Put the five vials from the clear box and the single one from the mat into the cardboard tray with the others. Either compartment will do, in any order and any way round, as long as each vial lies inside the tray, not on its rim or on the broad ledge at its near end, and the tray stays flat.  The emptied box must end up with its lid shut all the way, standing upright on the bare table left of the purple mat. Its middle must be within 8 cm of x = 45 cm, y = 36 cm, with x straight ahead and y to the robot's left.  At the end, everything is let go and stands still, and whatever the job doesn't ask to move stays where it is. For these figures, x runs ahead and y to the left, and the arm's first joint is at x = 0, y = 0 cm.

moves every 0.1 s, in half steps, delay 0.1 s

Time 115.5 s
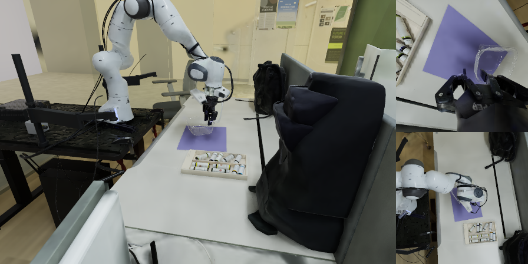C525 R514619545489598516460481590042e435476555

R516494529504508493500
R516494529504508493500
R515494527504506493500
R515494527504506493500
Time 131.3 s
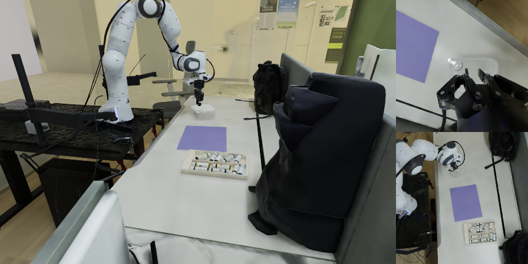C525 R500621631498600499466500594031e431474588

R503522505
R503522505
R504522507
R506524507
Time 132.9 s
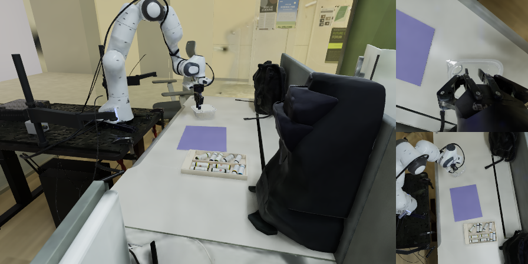C525 R500627632499600500466500594031e434477590

hold
hold
hold
R502472501501500502510
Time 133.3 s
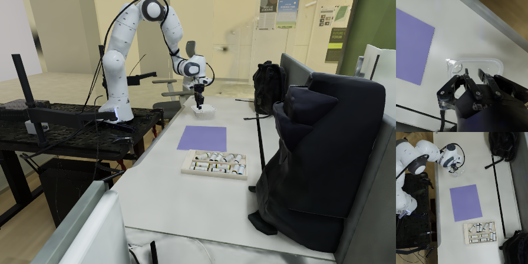C525 R500627632500600500466500594031e434477590

R507444502501500502510
R509416504501500502528
R507396502501500502521
R503386503501500504540
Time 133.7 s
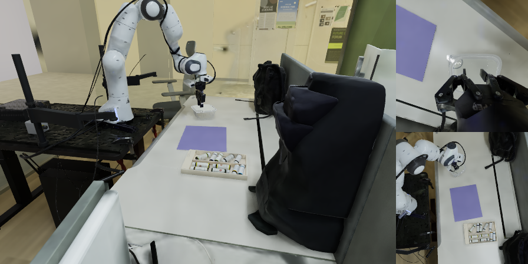C525 R503622632501600500466501594048e433475589

R499384502501498504531
R490416503503498505522
R485448500503496505512
R481476499504496507500
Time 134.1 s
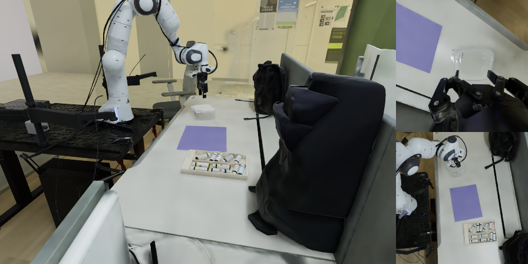C525 R506608633502600499467502594081e426470587

R479492497504496507500
R479496497504496507500
R479496499504496507500
R483494498503498505500
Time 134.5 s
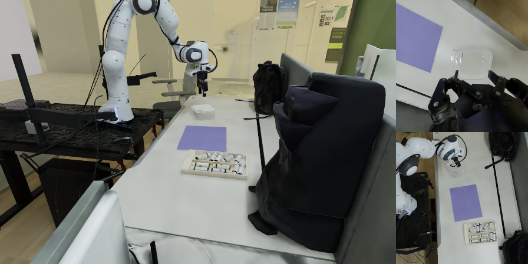C525 R505607633501600499467501594083e425470586

R487494497
R491494496
R493494498
R496494499
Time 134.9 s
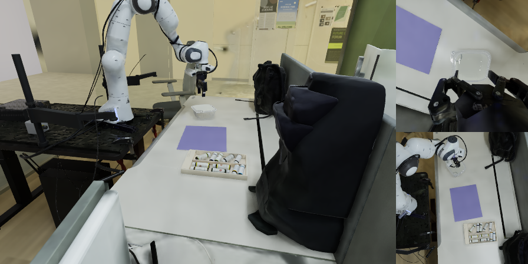C525 R504606633499600501466499594083e424469586

hold
hold
hold
hold
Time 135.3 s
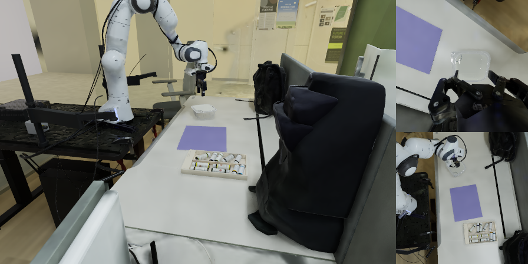C525 R503605633499600500466499594083e423469586

hold
hold
hold
hold
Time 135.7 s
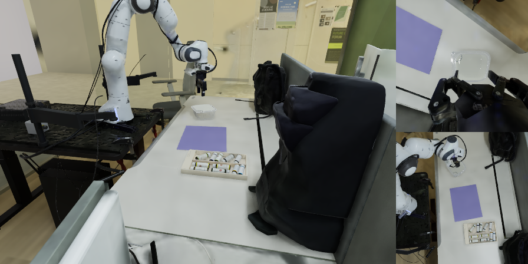C525 R503605633499600500466499594083e423469586

hold
hold
hold
hold
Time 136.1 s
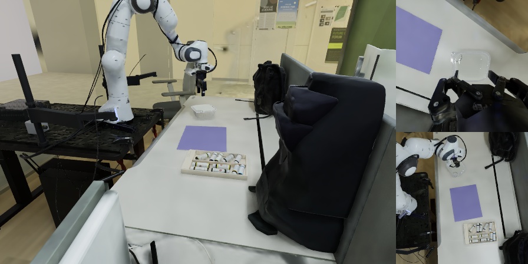C525 R503605633499600500466499594083e423469586

hold
hold
hold
hold
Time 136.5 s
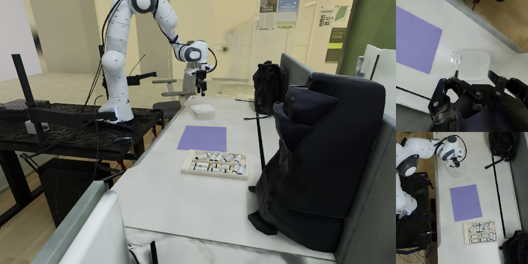C525 R503605633499600500466499594083e423469586

done
